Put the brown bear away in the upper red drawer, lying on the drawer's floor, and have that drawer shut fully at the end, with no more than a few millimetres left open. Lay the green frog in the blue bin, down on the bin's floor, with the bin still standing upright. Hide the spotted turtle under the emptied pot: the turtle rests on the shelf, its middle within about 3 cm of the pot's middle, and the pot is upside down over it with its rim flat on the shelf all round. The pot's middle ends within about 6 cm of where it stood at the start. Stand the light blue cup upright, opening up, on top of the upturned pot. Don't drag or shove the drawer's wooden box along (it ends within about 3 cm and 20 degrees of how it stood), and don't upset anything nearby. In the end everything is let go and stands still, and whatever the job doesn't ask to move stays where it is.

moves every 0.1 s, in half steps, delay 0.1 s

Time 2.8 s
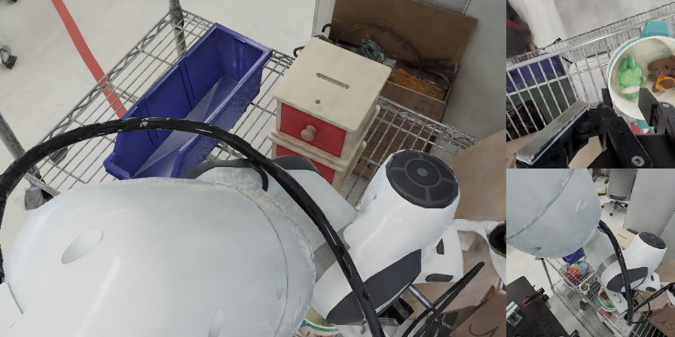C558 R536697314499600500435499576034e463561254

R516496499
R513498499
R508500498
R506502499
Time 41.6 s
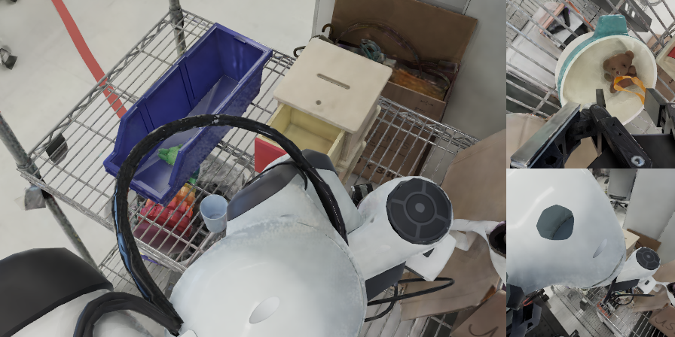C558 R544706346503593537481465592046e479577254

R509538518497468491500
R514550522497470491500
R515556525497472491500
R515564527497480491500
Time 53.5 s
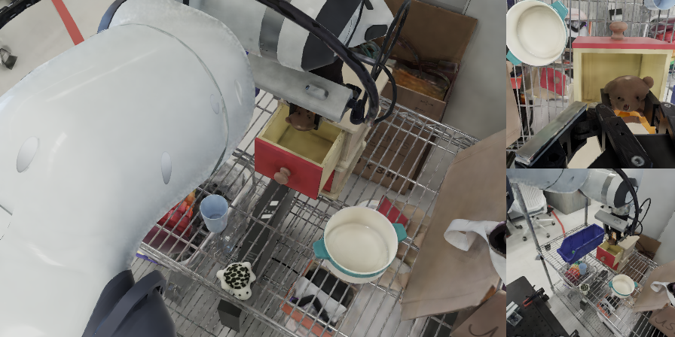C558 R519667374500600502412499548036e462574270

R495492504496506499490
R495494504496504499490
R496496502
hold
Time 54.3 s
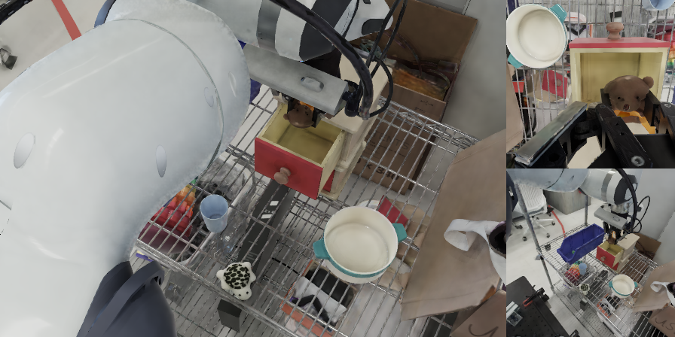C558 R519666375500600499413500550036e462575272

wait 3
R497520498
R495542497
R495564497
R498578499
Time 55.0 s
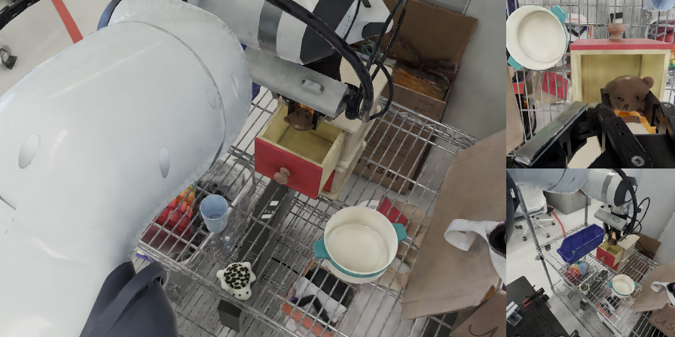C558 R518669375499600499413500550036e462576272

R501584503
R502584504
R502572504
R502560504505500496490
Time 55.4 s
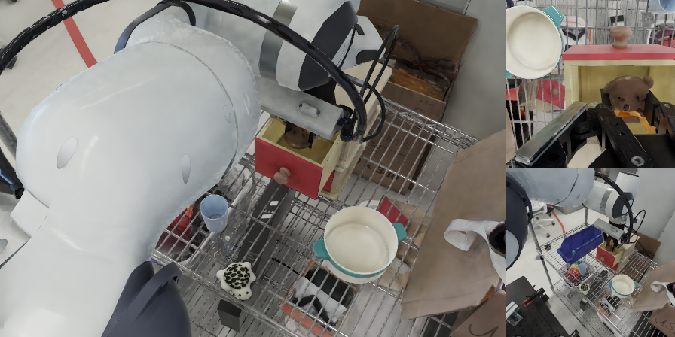C558 R518680374498600498413500550036e463580274

R502536504505500496490
R501518503505502496490
R501506503
hold
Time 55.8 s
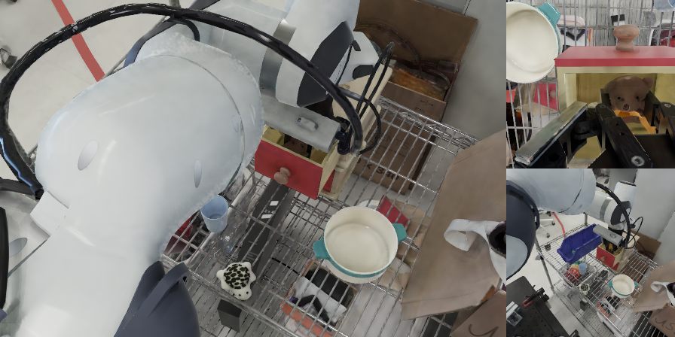C558 R518686374499600498413500550036e464582275

hold
hold
hold
R499500494
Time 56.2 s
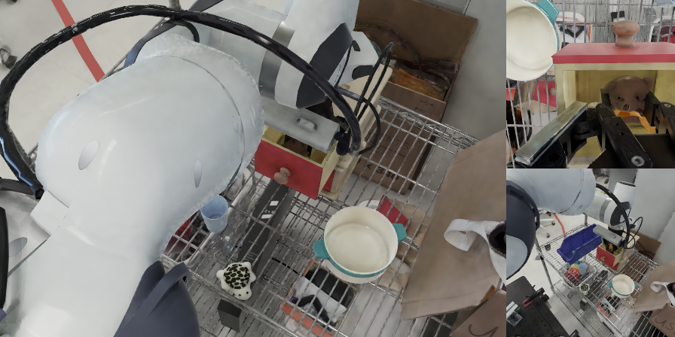C558 R518686375499600499413500550036e464582275

R499496494
R499494494
R498494496
R499496497
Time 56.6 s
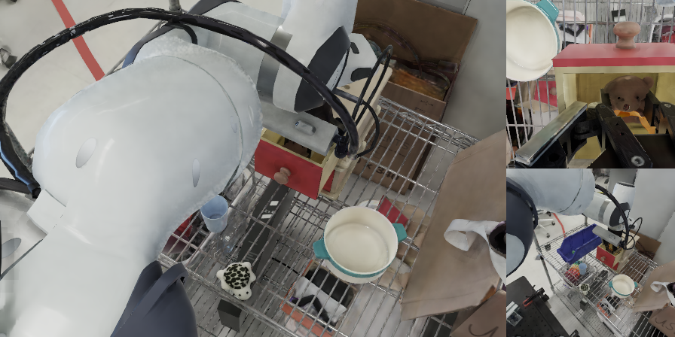C558 R518686375500600500414500550036e464581275

hold
hold
hold
hold
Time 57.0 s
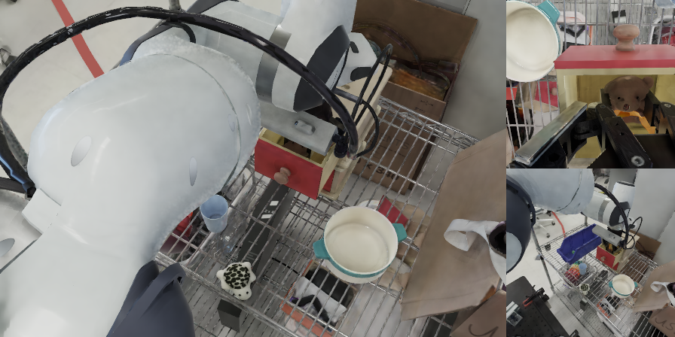C558 R518686374500600500414500550036e464580274

R501502503500498500514
R501502503500498500511
R501502503500498500511
R501502503500500500505
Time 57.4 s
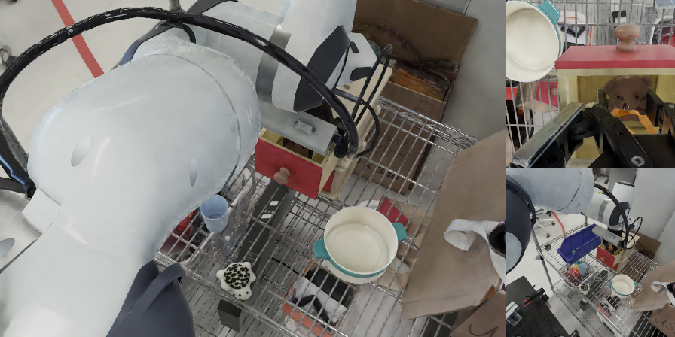C558 R518686374500600499414501550045e464580274

hold
hold
hold
hold
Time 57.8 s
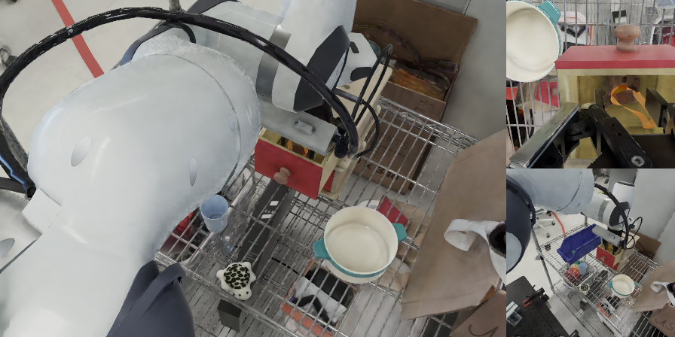C558 R518686374500600500414501550047e463580274

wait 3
R501474503
R501444503
R498418499503500499500
R494398491
R477412463513500495493
R461432440524500490493
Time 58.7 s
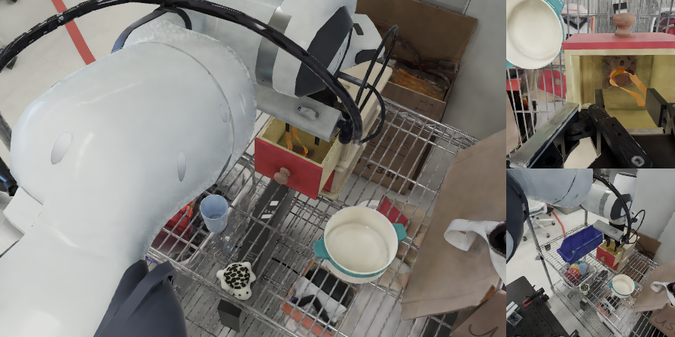C558 R520677376503600503414501550047e462577272

R445462414537500482495
R442482407532500485500
R429492381540500481500
R431512385540502481500
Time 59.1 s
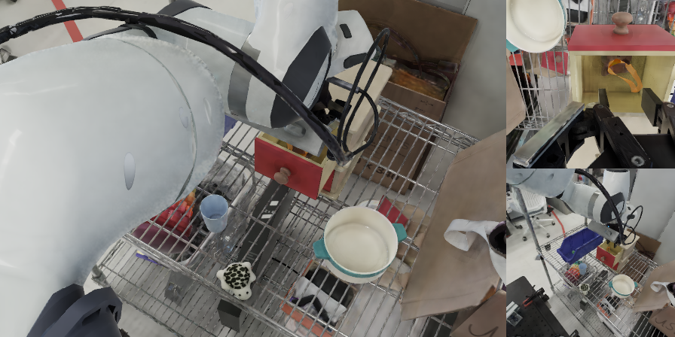C558 R518671373513597520413502549040e457564264

R437524394544502479500
R451538413537502482500
R468548437531502483500
R489544473523502487500
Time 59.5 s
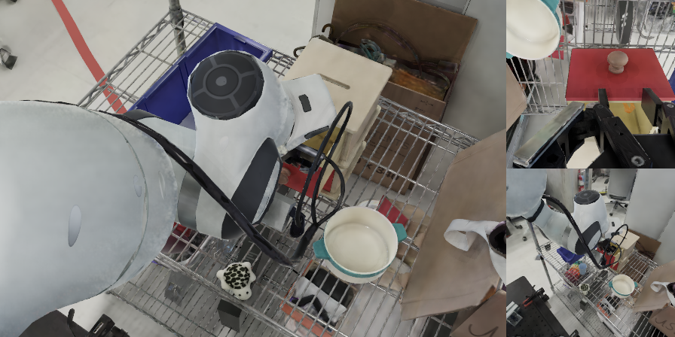C558 R511676363523589540413500549040e452555256

R506536509518502491500
R525522549512502493500
R542510573507502497500
R556504589
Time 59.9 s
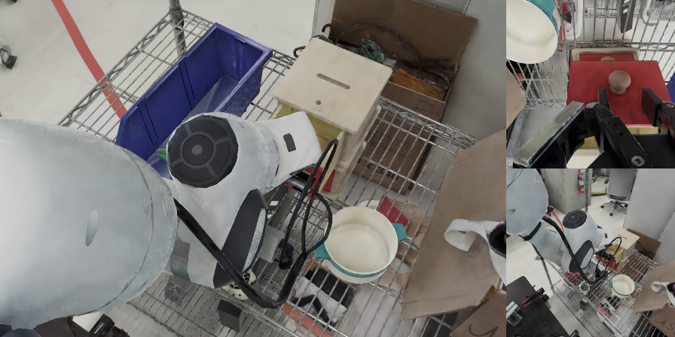C558 R511681363527584548413500549040e453558260

R563502596
R555504586
R548506574
R540506559
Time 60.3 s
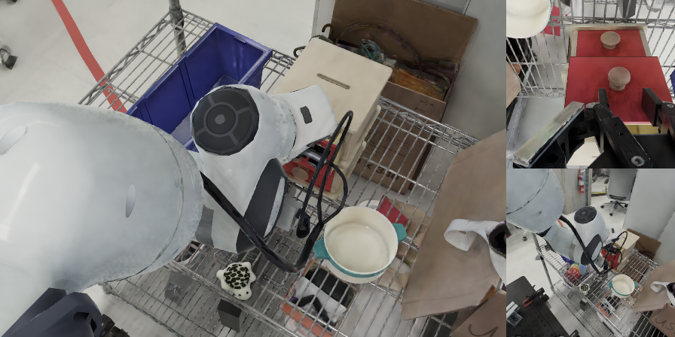C558 R517681374528582549413501549040e456564265

R533506547
R529506539
R528506534
R522506525
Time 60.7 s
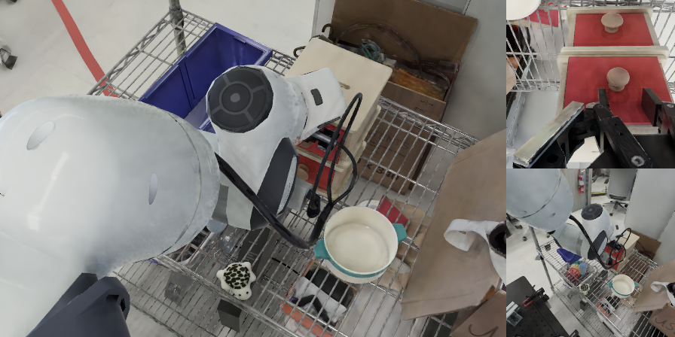C558 R521681381529582549413501549040e458568268

R516504516
R512504508
R511504502
R509504501
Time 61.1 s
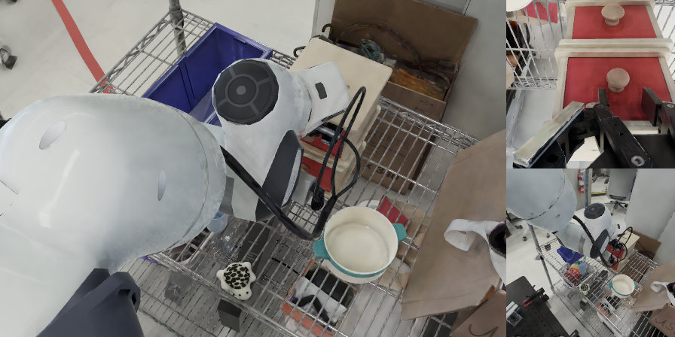C558 R522681383529582550413501549040e459570269

R509502501
R507502500
R506500502
R504500501
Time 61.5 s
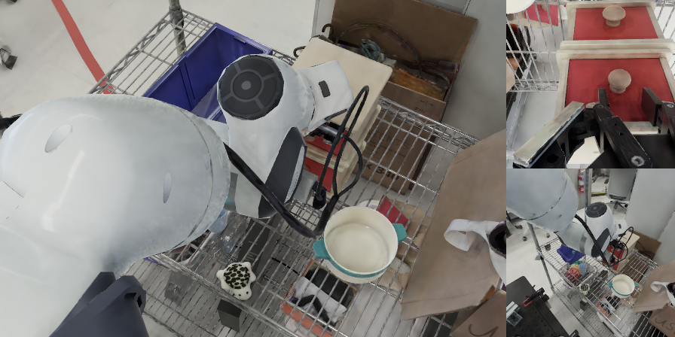C558 R523682383528583548413500550040e459570269

hold
hold
hold
hold
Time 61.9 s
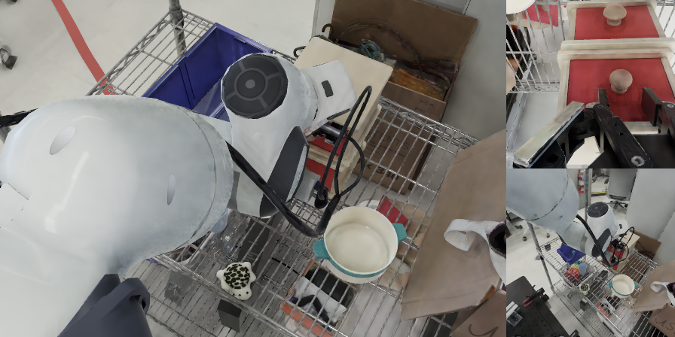C558 R523682383528583548414500550040e460570269

hold
R484494474
R468486447500502500500
R450492420500526514536
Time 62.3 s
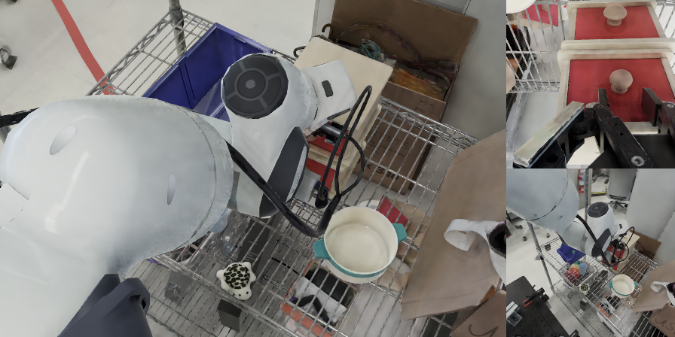C558 R523682383528583548413500550040e459570269

R437496397500552524536
R435500393501574534534
R430504397501586542525
R431508402500590546516
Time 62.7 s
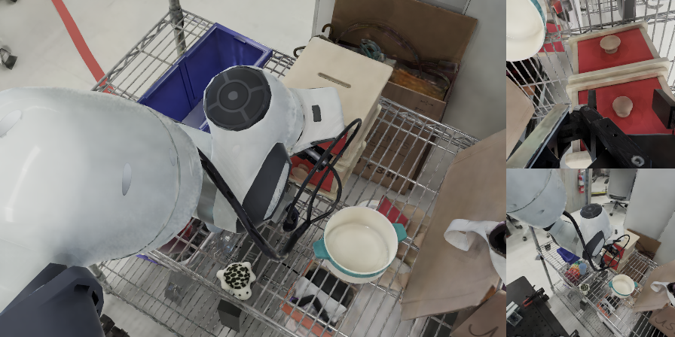C558 R518684373527587542427490568064e454565267

R437512404499594548507
R446516402498596545500
R449520405498598542500
R450524407497598539500
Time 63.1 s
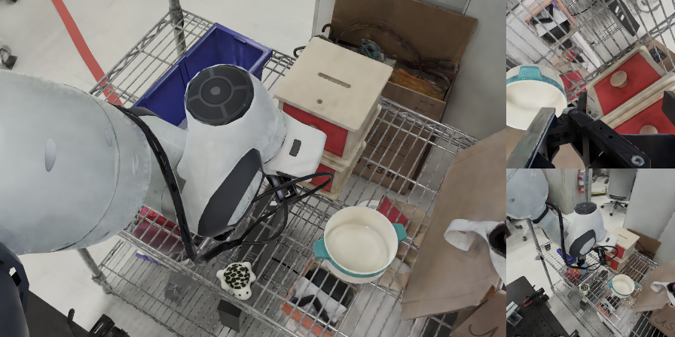C558 R510688363522593530467478592076e446561267

R447528411496600538500
R449532412495602535500
R451534416492602533500
R453538417490604529500
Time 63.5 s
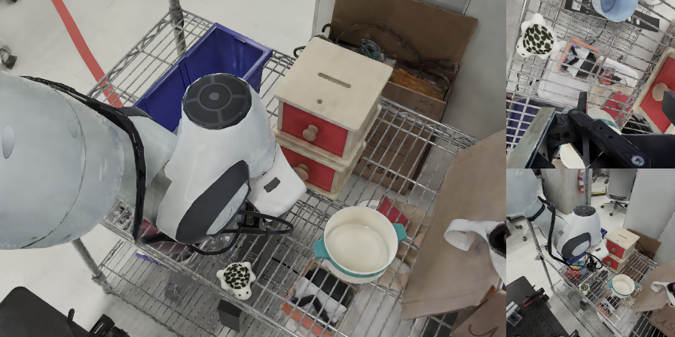C558 R503695353515597519517478596076e442559268

R456542419489604526500
R462544425487600523500
R467548431486596520500
R473544440486584517500
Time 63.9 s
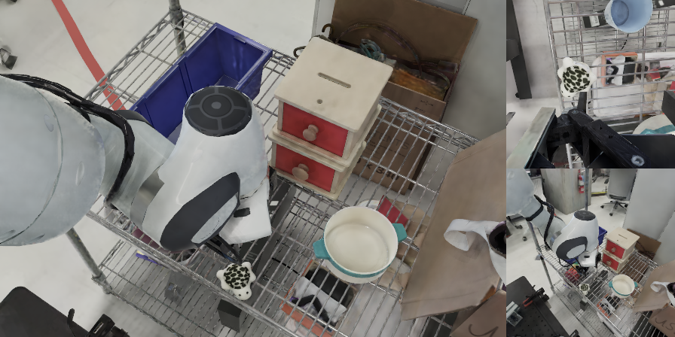C558 R497701344507599508562489578076e438560270

R480540448488574514500
R486528457489558509500
R493520464491548506500
R498508474493532503500
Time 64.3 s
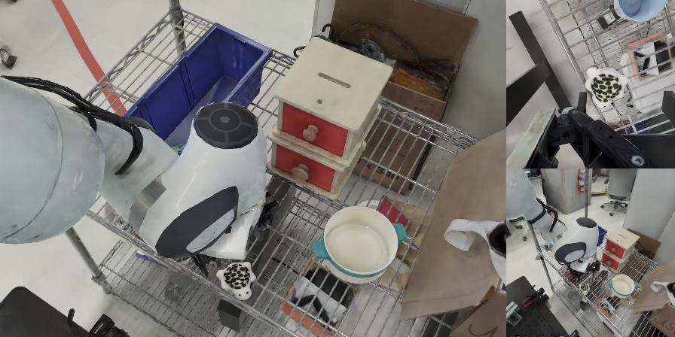C558 R493708338500600502584499555076e437562272

R501500481496522499500
R503496485496516499500
R505496486498512499500
R505496486498512499500
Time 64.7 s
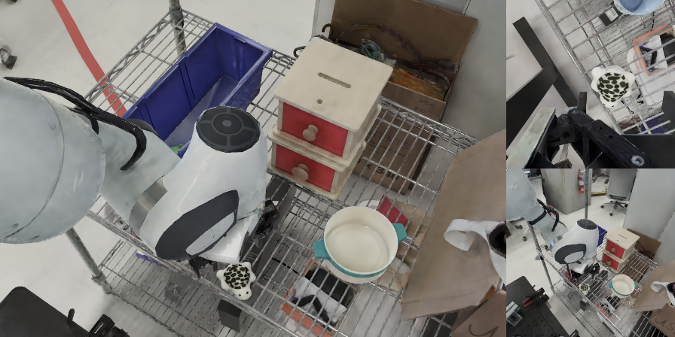C558 R492709337499600501588500548076e437562273

R506496487498510499500
R503496488497508498500
R500496490
R497498493
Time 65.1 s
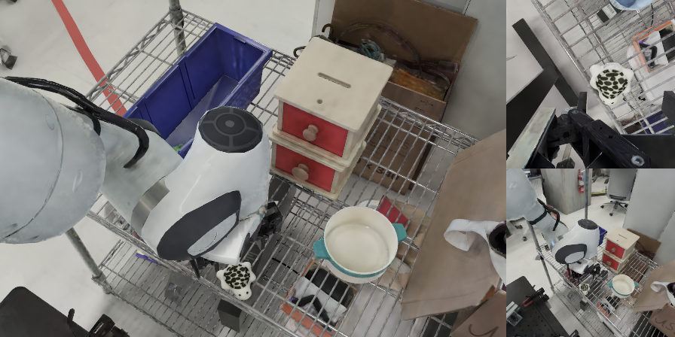C558 R493708336500600500589500545076e436562273

R497500493
R499500494
R501498496
hold
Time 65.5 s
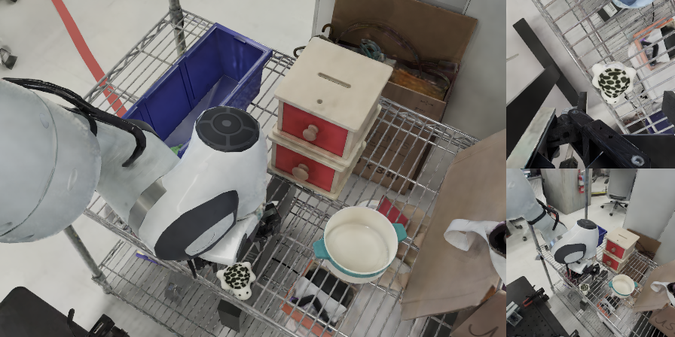C558 R492709336500600499590500544076e436562273

hold
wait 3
R498522499500502500500
R498546499
R498568499502506501500
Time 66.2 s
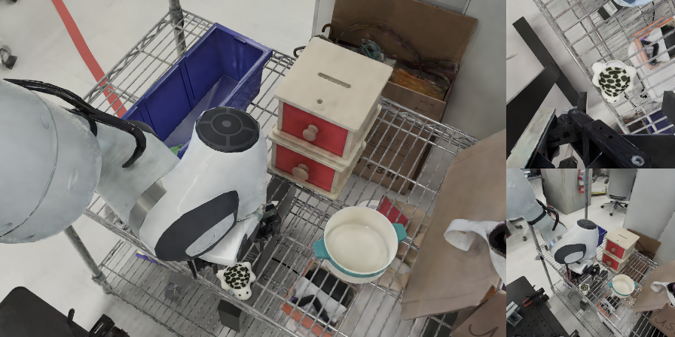C558 R493709335500600499590500544076e436562273

R501588503503508499500
R504592508504508498500
R508590513506506499500
R509580518506504499500
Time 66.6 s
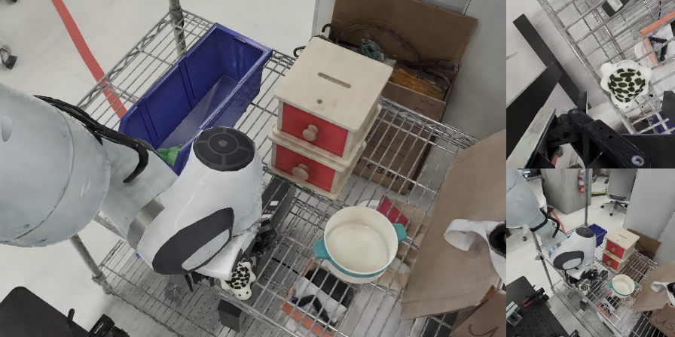C558 R491718333500600497591501542076e437567277

R511572522507504500500
R513552523507502500500
R514536522507502500500
R514524522507500500500
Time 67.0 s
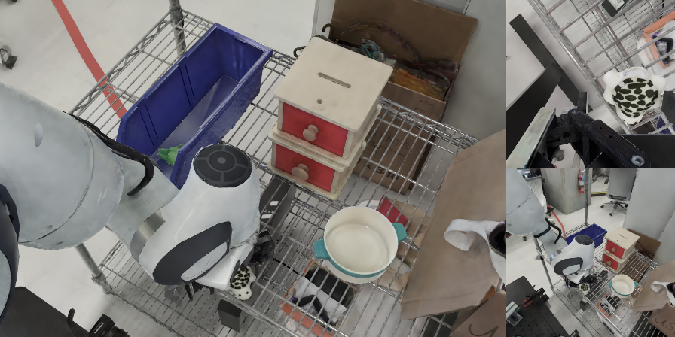C558 R491726333500600497591501541076e439571281

R513518521507500500500
R511516520506500502500
R509516518506500502500
R507516515
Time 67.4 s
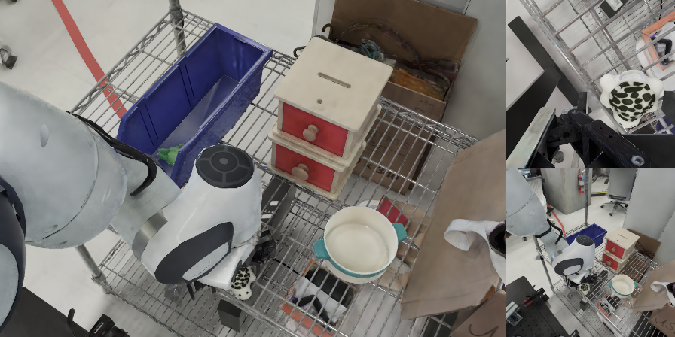C558 R491726334500600498591501541076e440573281

R506514509
R504508505
hold
hold
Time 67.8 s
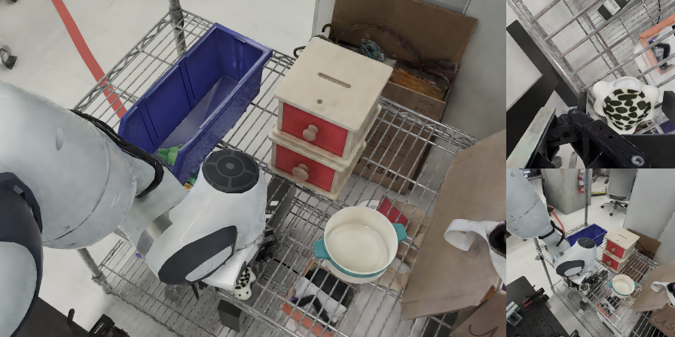C558 R492729335499600500591501541076e441575282

R497496501
R497496498
R497496498
R498496496
R498496496
R498496496
R498496496
R498496496
R498496496500500500460
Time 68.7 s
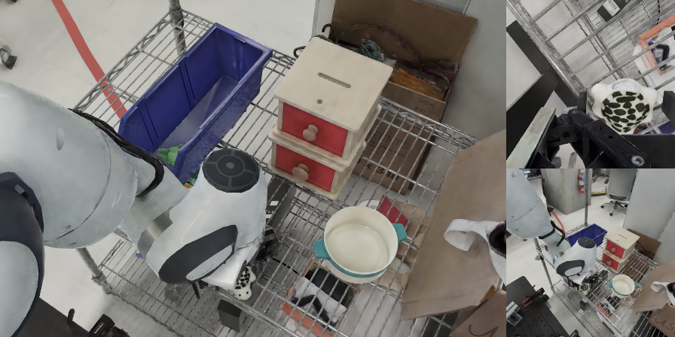C558 R492729336499600500591501541076e441575282

R498496496500500500460
R498496496500500500460
R498498496500500500460
R498502496498500499460
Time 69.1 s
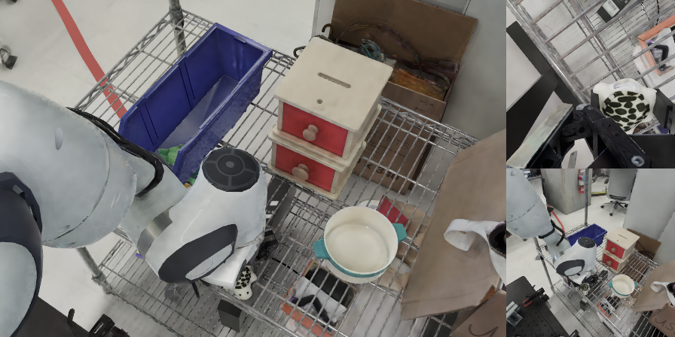C558 R492728336499600500591500541054e441574282

R498500496500500500460
R499500497500500500460
R499500497500500500460
hold
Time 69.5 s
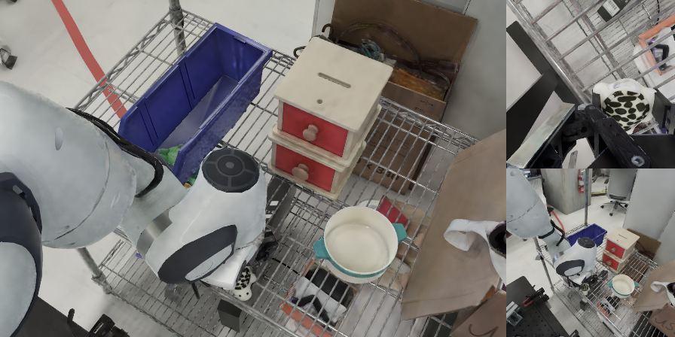C558 R492728335499600500591500541053e441574282

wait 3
R499476497500498500490
R501450498500496500490
R516438494498476499490
R528434490498456499490
R544450482497434501490
R555466472496418502490
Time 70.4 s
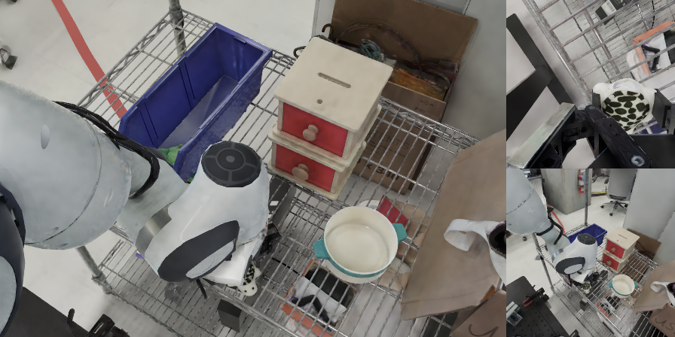C558 R495722335501600502585498552053e441570279

R565480469495410504490
R569488470495406504490
R569492474495404504490
R568492481496404502490
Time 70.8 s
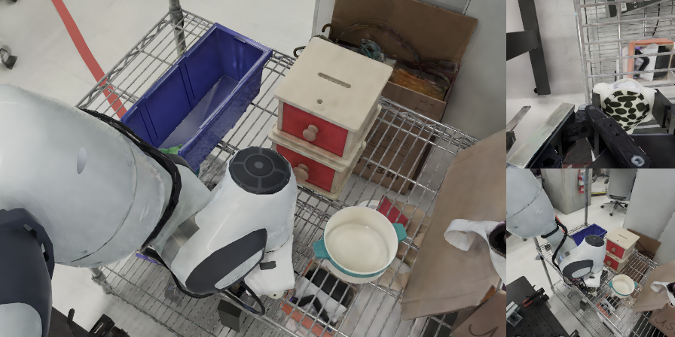C558 R503719330501600501555499584053e447568274

R569492487496404502490
R570492490496402502490
R568492489496406502490
R568494489496410502490
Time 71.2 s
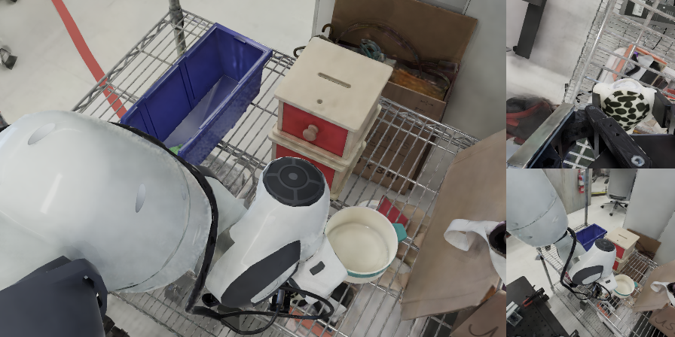C558 R512718326501600501509499600053e455568270

R563502490496420502490
R559510492496430502490
R548530497496446502490
R539548500494460501490
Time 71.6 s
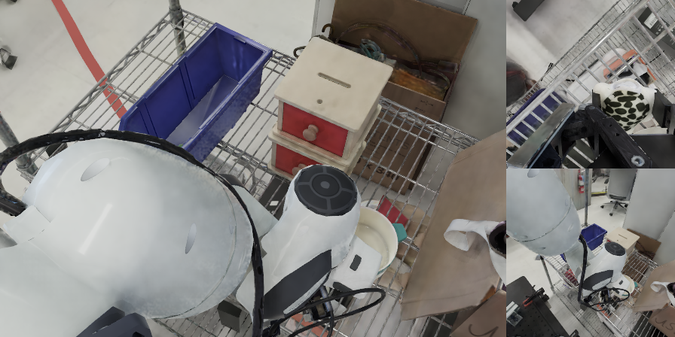C558 R520717324501600502470498595053e461569266

R528560505494476501490
R523566509494486501490
R523550513497492501490
R524534514
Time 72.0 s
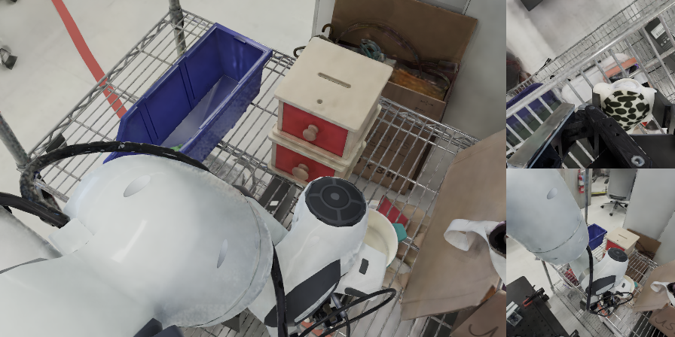C558 R521724322499600500459499591053e465572267

R527520514
R527512514
R525510513
R520510509
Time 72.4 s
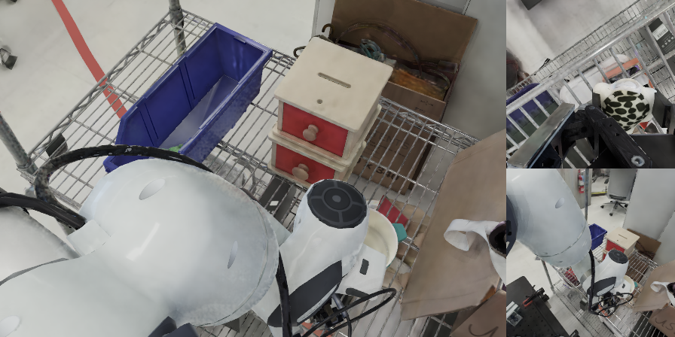C558 R522726323499600500457500590053e466575268

R514510505
R505506503
hold
R496498502
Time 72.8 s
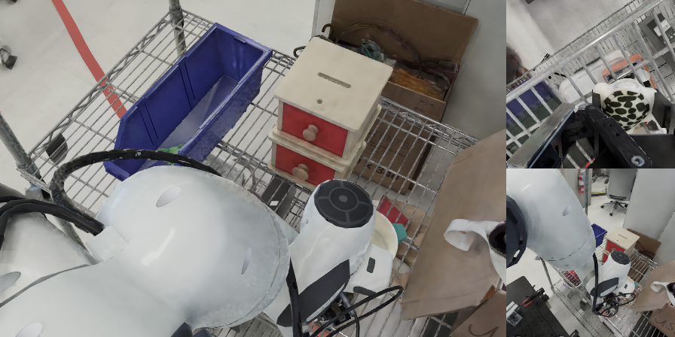C558 R524727324500600500456500590053e468577268

R496496499
R497496498
R496496495
R496496495
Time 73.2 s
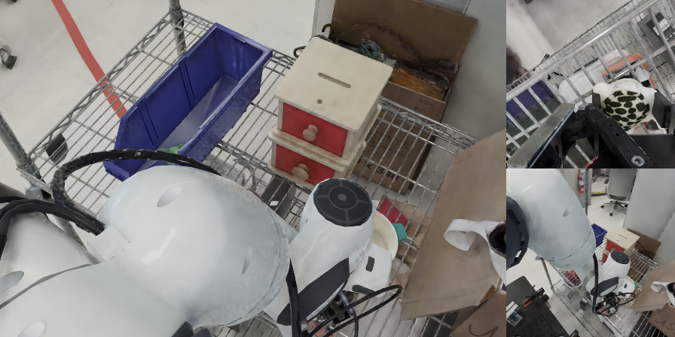C558 R524727324500600500457500590053e468577268

R496496495
R496496495
R496496495
R496496495
R496496495498500499520
R498496496498500499520
R498496496498500499520
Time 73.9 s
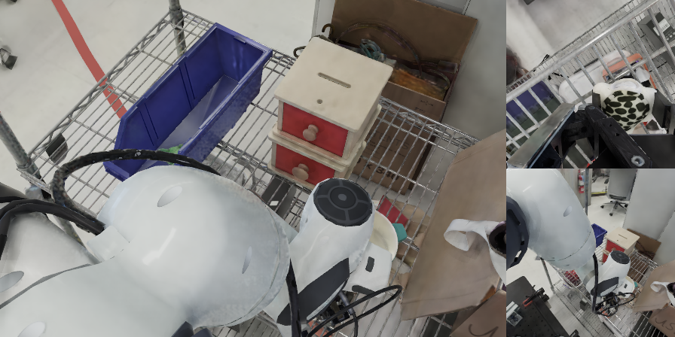C558 R524728324500600500457500590056e468577268

R498496496498500499513
R498496496500500500505
R498498496
hold
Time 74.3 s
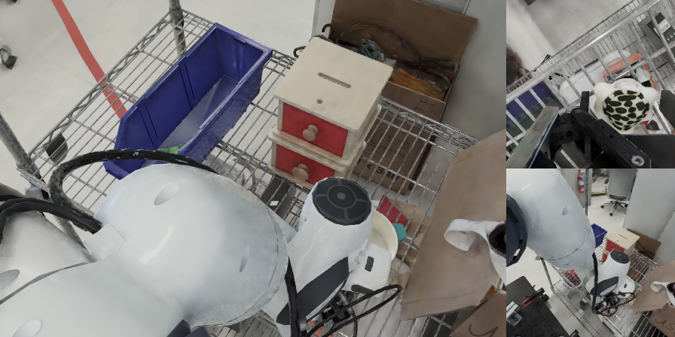C558 R524727324500600500457500590072e468577268

hold
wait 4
R501476503
R501452503
R501418503
